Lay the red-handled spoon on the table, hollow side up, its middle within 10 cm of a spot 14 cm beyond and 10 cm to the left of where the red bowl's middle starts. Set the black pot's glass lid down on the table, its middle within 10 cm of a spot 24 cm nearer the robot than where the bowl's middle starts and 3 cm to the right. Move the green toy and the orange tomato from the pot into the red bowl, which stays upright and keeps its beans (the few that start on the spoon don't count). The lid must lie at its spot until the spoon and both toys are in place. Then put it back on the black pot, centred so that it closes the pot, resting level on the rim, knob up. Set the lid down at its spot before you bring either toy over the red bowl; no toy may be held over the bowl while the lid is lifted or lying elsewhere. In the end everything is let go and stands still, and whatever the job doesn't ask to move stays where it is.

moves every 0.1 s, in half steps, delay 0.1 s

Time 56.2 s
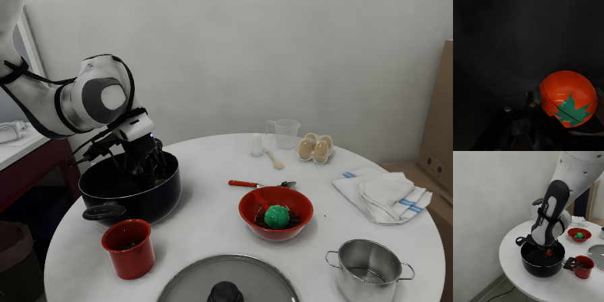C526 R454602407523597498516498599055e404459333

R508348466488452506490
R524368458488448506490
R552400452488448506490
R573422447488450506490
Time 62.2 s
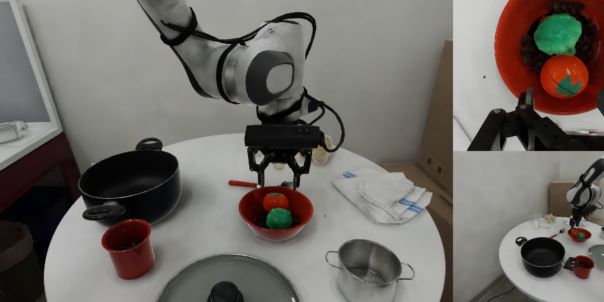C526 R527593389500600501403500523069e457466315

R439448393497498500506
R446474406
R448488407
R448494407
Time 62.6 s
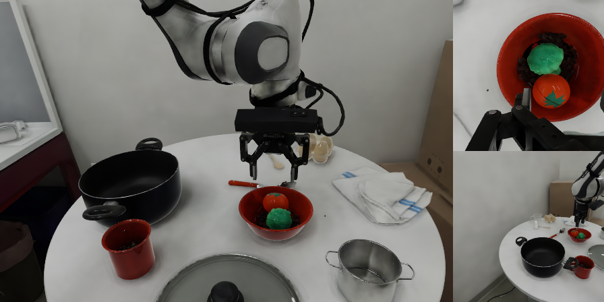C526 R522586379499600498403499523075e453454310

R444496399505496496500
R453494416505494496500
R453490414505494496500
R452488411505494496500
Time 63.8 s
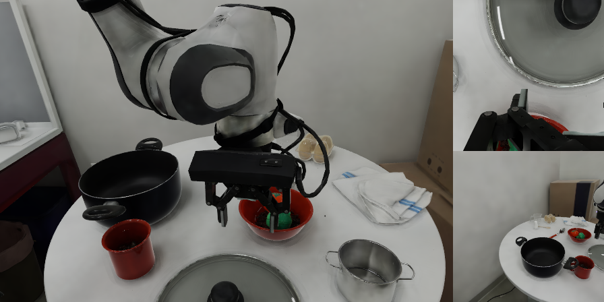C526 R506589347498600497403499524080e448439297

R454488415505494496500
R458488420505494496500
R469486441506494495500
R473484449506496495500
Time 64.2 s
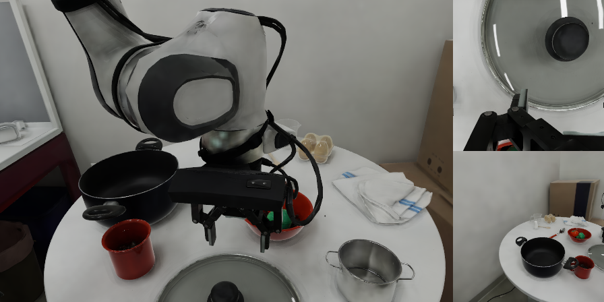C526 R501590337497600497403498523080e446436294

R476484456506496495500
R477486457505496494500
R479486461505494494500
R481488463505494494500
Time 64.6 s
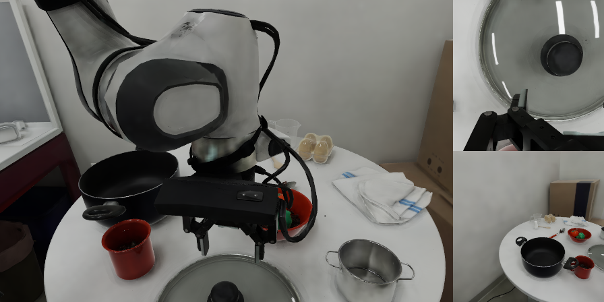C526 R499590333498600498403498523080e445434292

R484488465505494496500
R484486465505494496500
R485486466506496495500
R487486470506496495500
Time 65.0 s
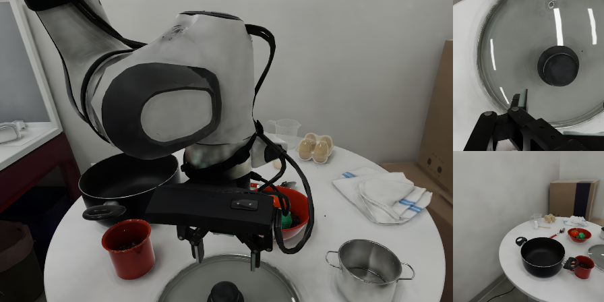C526 R497590329498600497403498523080e444434291

R487486477506496495500
R489486484506496495500
R491486488506496495500
R491486488506496495500
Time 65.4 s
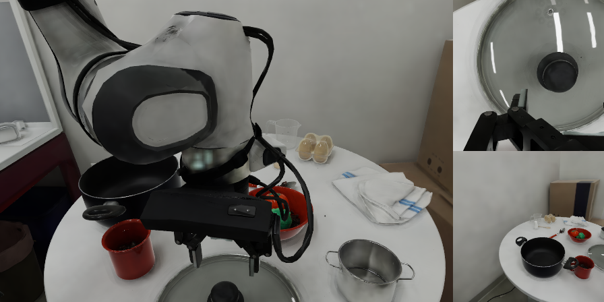C526 R497590328498600498403498523080e444433290

R491486488505496496500
R491488488505496496500
R493490492
R494494498
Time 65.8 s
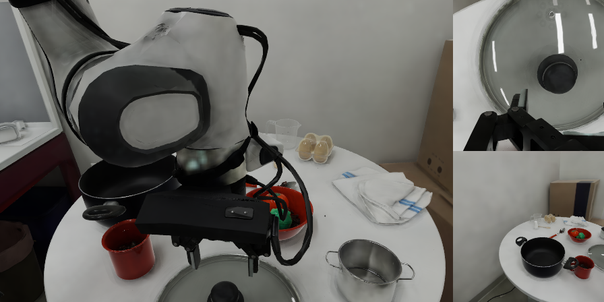C526 R496589326500600499402500521080e443432288

R497498500
hold
R502504504
R503504502
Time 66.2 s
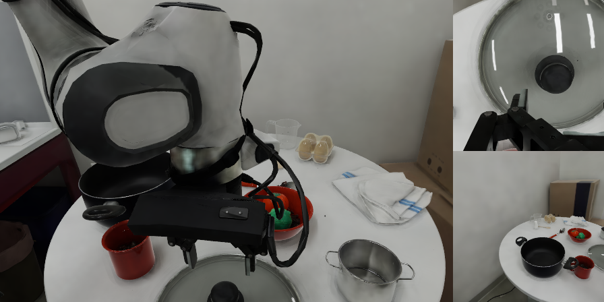C526 R495588326500600501402500521080e442431287

R503504502
R503504502
R503504502
R503504502
R503504502
R503504502
R503504502
R503504502
R503504502
R502504501
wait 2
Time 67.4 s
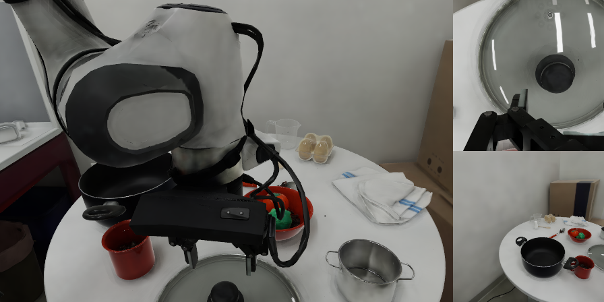C526 R496589326500600501402500521080e442431288

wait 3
R500520500
R500540500
R500540500
R502550501500500500493
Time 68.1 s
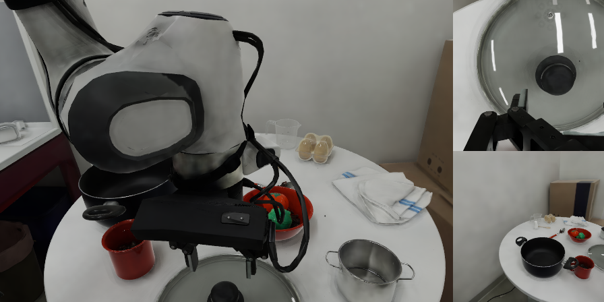C526 R495591326500600500402500521080e444433289

R503548502500500500493
R505546504500500500495
R504540505
R504532505
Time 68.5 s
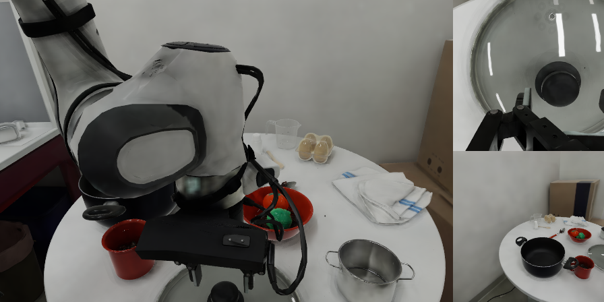C526 R495597326500600500402500521073e448437292

R504526505
R502522504
R503520502
R502520501
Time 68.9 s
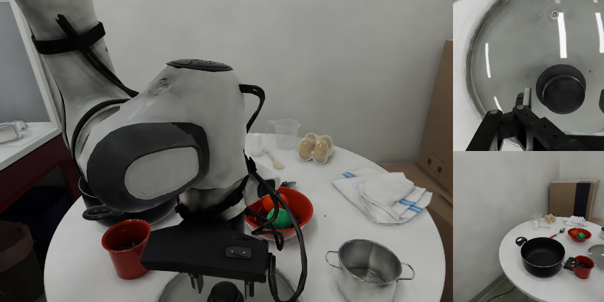C526 R496601326500600500402500521073e451440294

R502520501
R502514501
R500508503
R502504504
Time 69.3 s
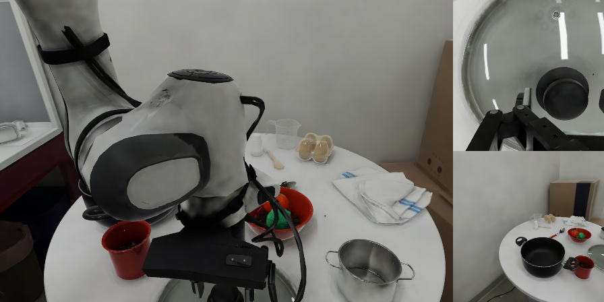C526 R495604326500600500402500520073e452441295

hold
R502500501501502498460
R502500501500502500460
R500500500500502500460
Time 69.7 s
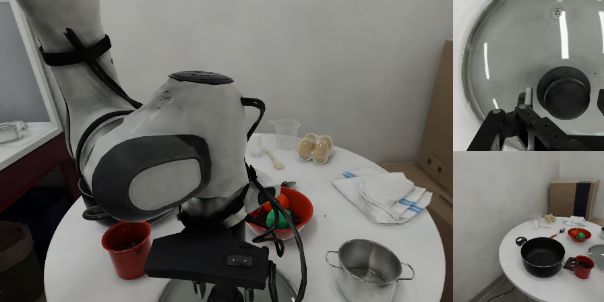C526 R496604326500600500402500521065e452442295

R500500500500502500460
R500500500500502500460
R500500500500500500460
R500500500500500500460
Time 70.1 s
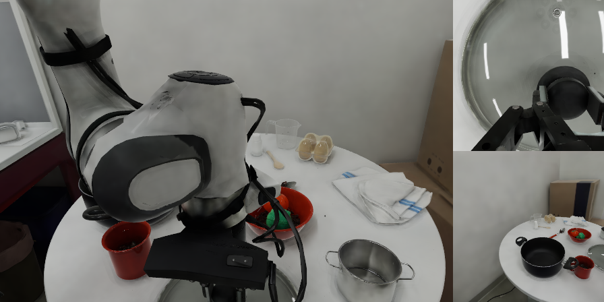C526 R496604326500600500402500521044e452442295

R500500500500500500460
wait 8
R499472502
R499444502
R484402521
R470362540
R448334561503500500490
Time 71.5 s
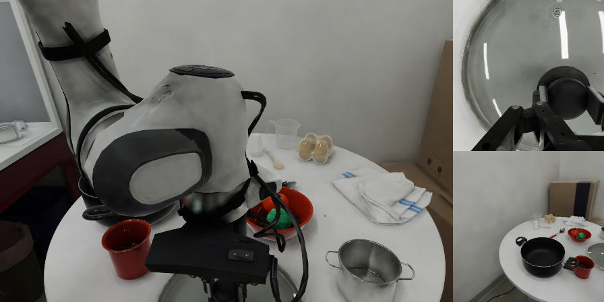C526 R496601328500600501402500521044e450440294

R448360548
R435360549
R425376556
R414380573499502502490
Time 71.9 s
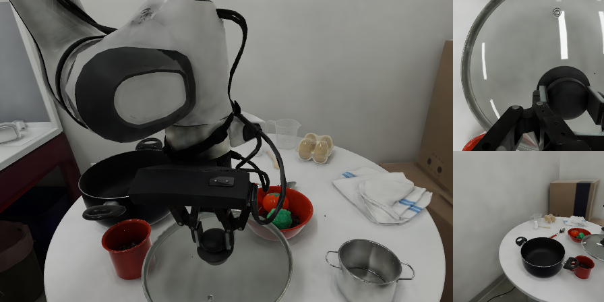C526 R492584338501600503402500520044e438430290

R415400581
R419418579500502500490
R428436571
R451452548
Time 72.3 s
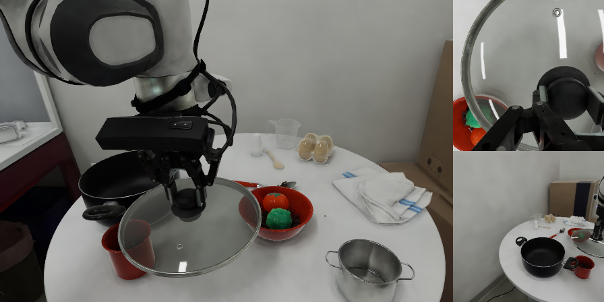C526 R480573352500600504402500520044e429426287

R455460549498502499490
R456464557
R451466568
R457470560
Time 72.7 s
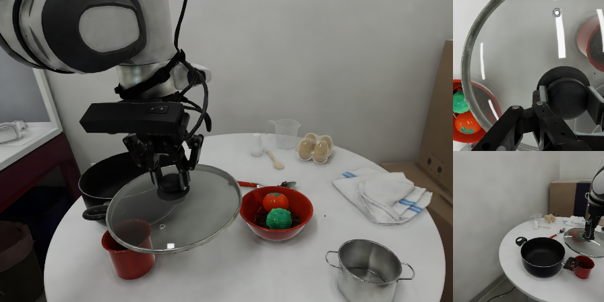C526 R473571360500600506402499521044e426425288

R456476564
R456482567497500498490
R454486573
R463486562
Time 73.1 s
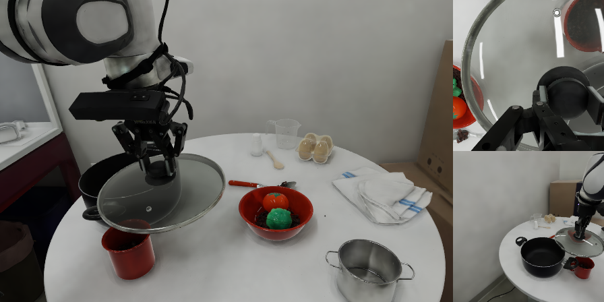C526 R466569370501600507402499521044e425426291

R460486565
R459486570497500498490
R456484577
R463484565
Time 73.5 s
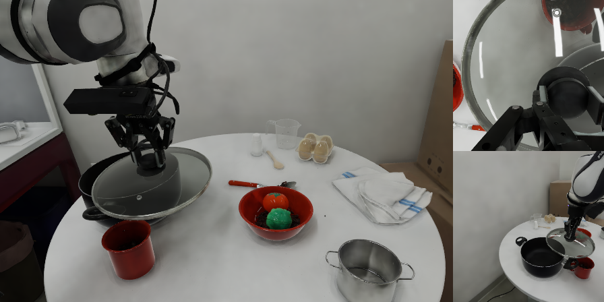C526 R459569380501600508402499521044e425427295

R461486568
R459486570497500498490
R456486577
R463484565
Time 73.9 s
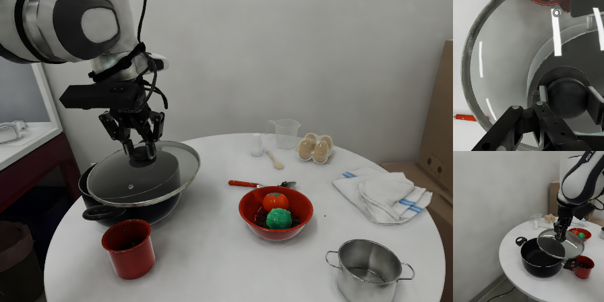C526 R452570390500600509402498521044e424430300

R462484569
R463484568
R466484567496500495490
R468484561
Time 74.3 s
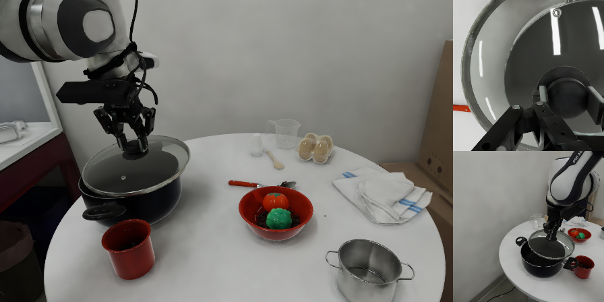C526 R445570400500600509402498521044e424433305

R478484546
R484484538496500495490
R489482532496500495490
R491482528496500495490
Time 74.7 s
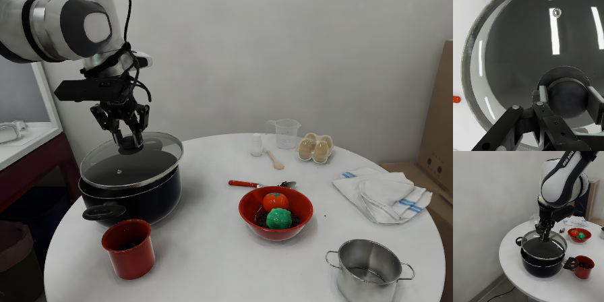C526 R440570407500599510402498521044e423435309

R492480524495500496490
R491480521494500495490
R491480518494500495490
R491480518495500494490
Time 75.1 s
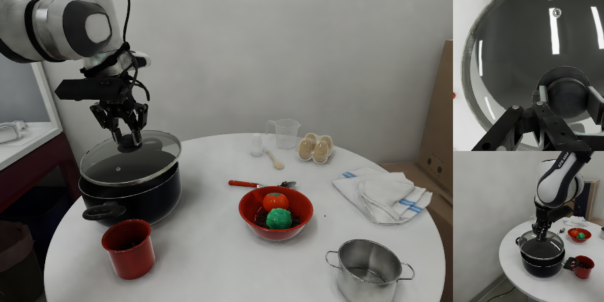C526 R439571410499599510402497521044e423436311

R491480518496500495490
R496480512496500495490
R500480507496500495490
R502480504495500494490
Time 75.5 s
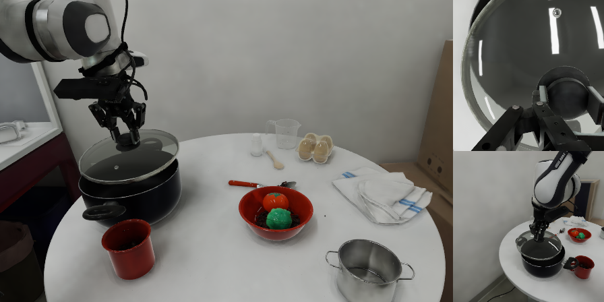C526 R437571412499599510402497521044e423437312

R503480502495500494490
R503480502495500494490
R503478502495500494490
R503480502
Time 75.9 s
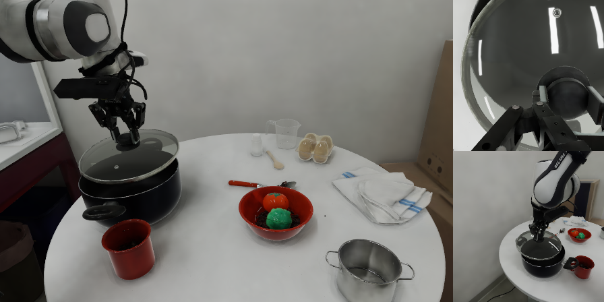C526 R437570413500600510402498521044e423437312

R503484500
R504488495
R503492492
R503494492
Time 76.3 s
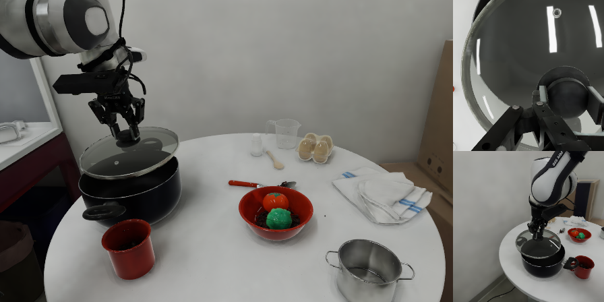C526 R437569414502600508402500521044e422437312

R502496494
R499498494
R498500493
R496502495
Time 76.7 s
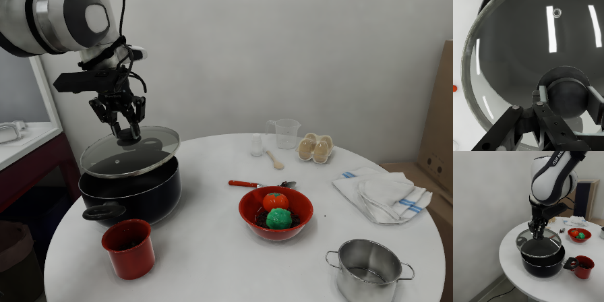C526 R438568414503600508402501521044e422437312

R496502495
R498502496
hold
R498508493
R497516488
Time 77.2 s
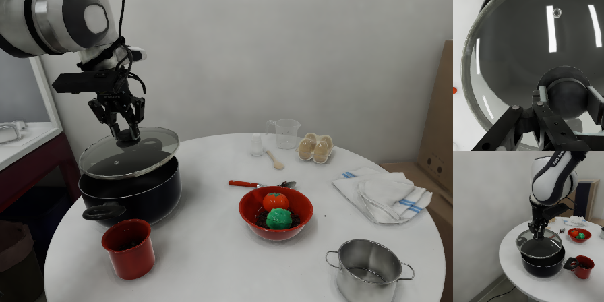C526 R438568413502600508402501521044e422437312

R497524485
R497528485
R499522492
R501520496
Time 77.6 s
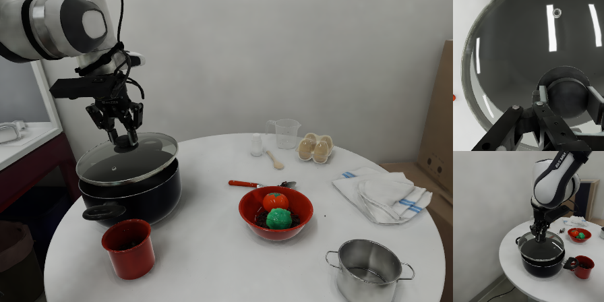C526 R437571409502600506402501521044e421437312

R500518500
R502516501507500500490
R500518503507500500490
R500518500
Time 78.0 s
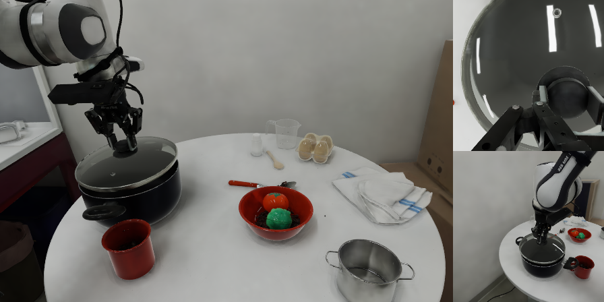C526 R436573408502600506402501521044e422437312

R500518500
R502520501
R502516504
R504512508
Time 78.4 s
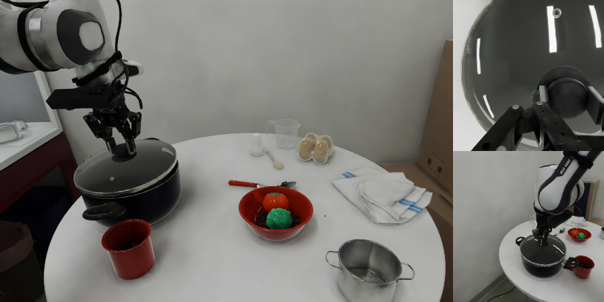C526 R436575406502600506402501521044e422437312

R503508512
R505508514
R505506514
R504508511
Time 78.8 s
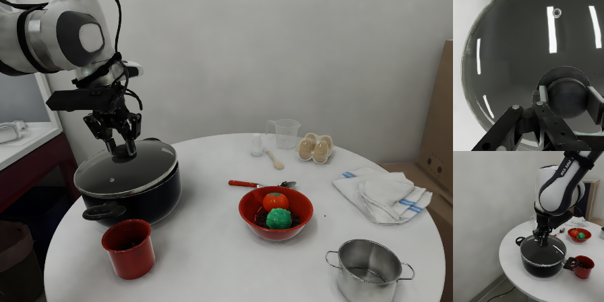C526 R436575406502600507402500521044e422437312

R502508507
R501508506
R500506503
R500504503
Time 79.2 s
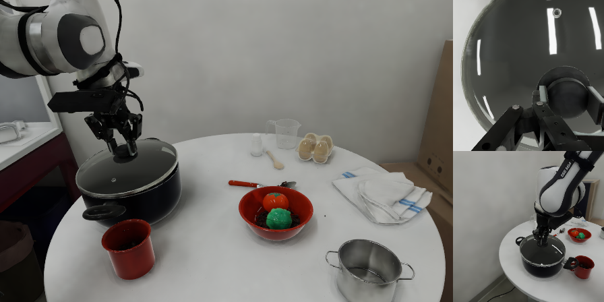C526 R436576407502600509402500521044e422437312

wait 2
R502498504
R502498504
R501500498
R499502494
R497502490
R495502486
R495504486
R495504486
R495504486
R495506486
R497506488
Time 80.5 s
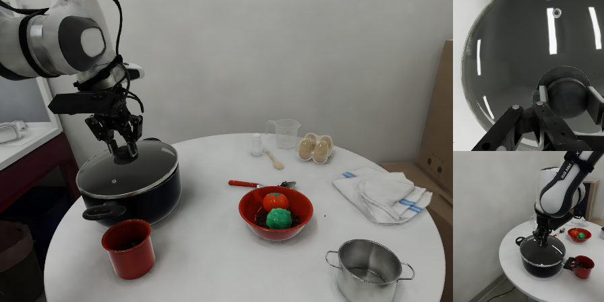C526 R436577407502600509402500521044e422437312

R496508489
R498508493
R498508493
R498510493
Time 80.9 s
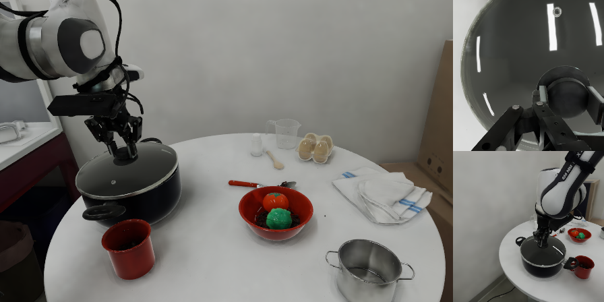C526 R436577406502600510402500521044e422437312

R499512494
R498516496
R498518496
R498520496
R500522497
R498522496
R498520496
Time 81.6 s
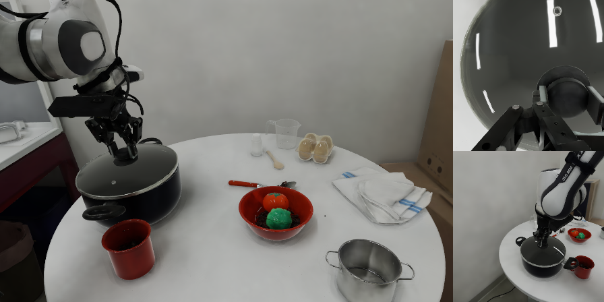C526 R436578407502599510402500521044e422438313

R498518496
R498516496
R498516496
R500514497
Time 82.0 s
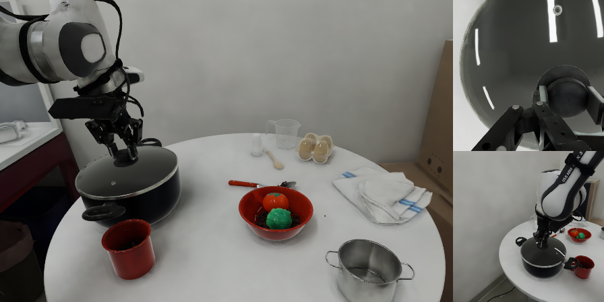C526 R436579406502599510402500521044e422438313

R500510497
R500508497
R500508497
R500508497
R500508497
R500508497
R500508497
R500508497
R500506497497500500524
R500506497497500500524
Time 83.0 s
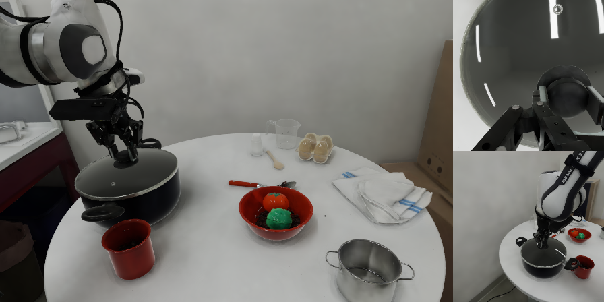C526 R436579406502599510402500521044e423439314

R500506497497500500524
R500500500497500500517
R501466506497500500517
R501438508496500499508
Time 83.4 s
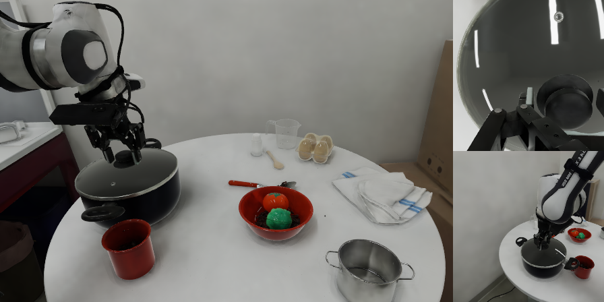C526 R436582405501600508402500521069e423439314

R501396508492500501514
R500364507490500503506
R495350506489500504510
R492350504490500507500
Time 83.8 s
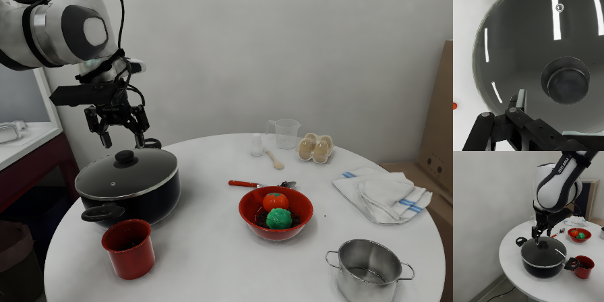C526 R438571407503600503402502522084e422436311

R490392497492498507500
R488436496497498508500
R488472493500498507500
R486490492498498509500
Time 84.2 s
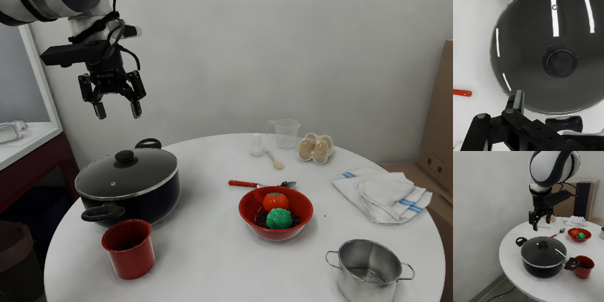C526 R438556408504600500403504522088e419432306

R486492492500496510500
R486492495501496508500
R490492497501498506500
R495492496
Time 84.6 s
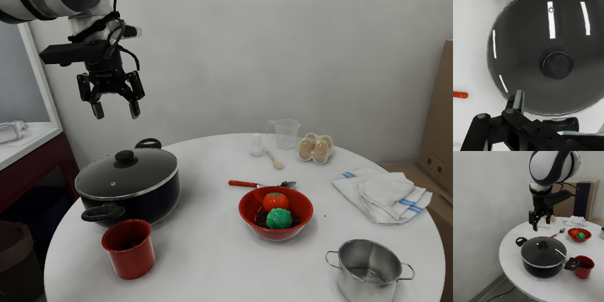C526 R437556408501600500402501522088e419432305

R496492495
R498492496
R500494497
R501496496
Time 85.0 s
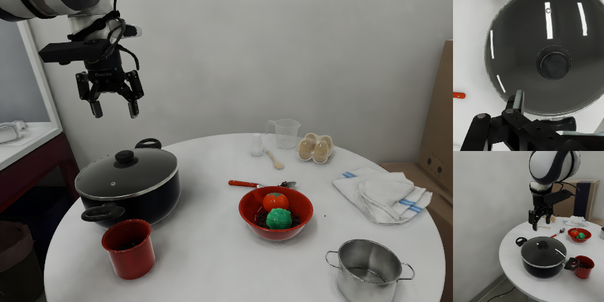C526 R437555408500600500402500521088e420432305

hold
R501502496
R500502497
hold
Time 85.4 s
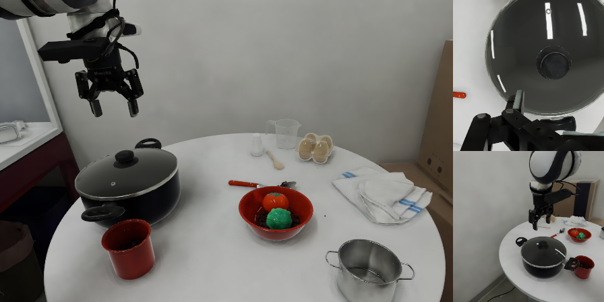C526 R437555407500600500402500521088e419431305

hold
hold
hold
hold
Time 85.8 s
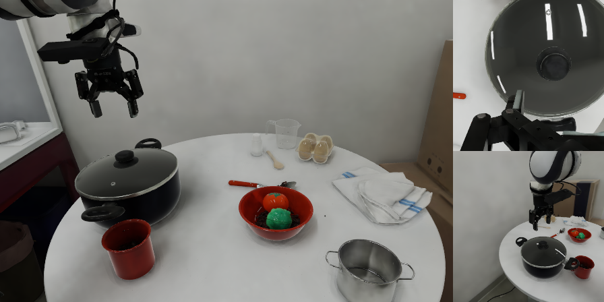C526 R436555407500600499402500521088e419431305

hold
hold
hold
hold
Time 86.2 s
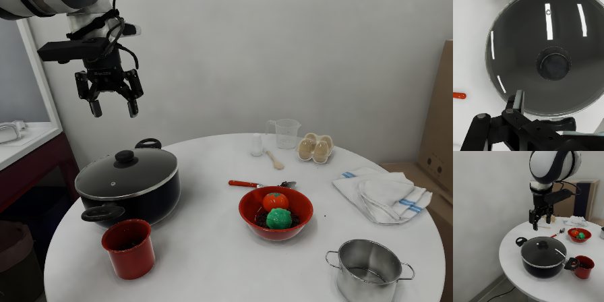C526 R436555407500600499402500521088e419431305

hold
hold
hold
hold
